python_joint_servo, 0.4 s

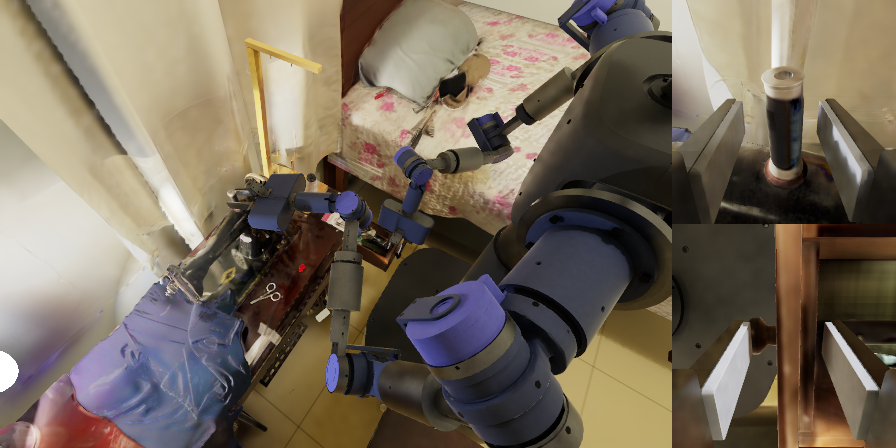R joints 118 -93 -128 -82 21 96 -33, 252 -8 102, 0 17 -99, 100 -1 0, 35. L joints 63 87 -45 -92 47 85 -71, 622 249 386, 92 24 -31, 25 -97 0, 36. Camera 124 574 1071, 29 -48 -83, -85 -53 1
right.servo_j([2.054, -1.630, -2.235, -1.440, 0.372, 1.675, -0.569])
right.gripper.move(0.035)
left.servo_j([1.106, 1.524, -0.783, -1.602, 0.826, 1.484, -1.242])
left.gripper.move(0.036)

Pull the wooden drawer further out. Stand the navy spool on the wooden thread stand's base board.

right.servo_j([2.052, -1.629, -2.232, -1.440, 0.368, 1.669, -0.580])
right.gripper.move(0.012)
left.gripper.move(0.011)
